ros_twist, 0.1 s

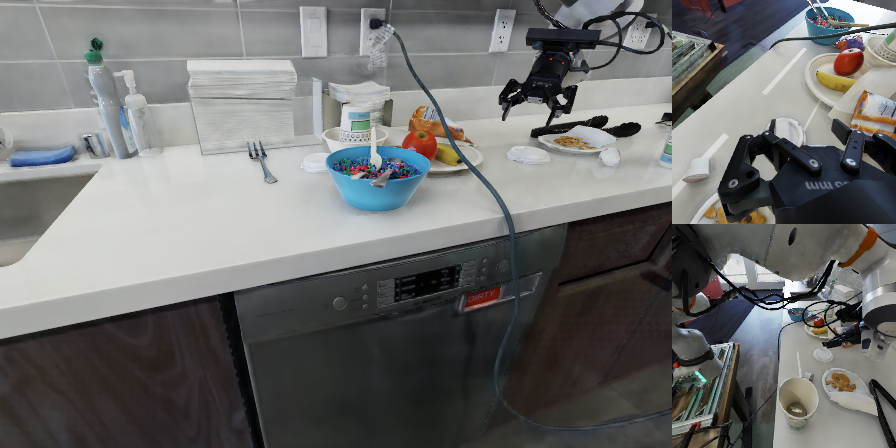R 603 -106 78, -22 70 -68, 95 32 3, 88. Camera 197 662 248, 73 -46 -50, -54 -84 0

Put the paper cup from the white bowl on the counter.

twist: {linear: {x: 0.004, y: -0.009, z: -0.005}, angular: {x: -0.66, y: -0.25, z: 0.01}}
gripper: {position: 0.088}
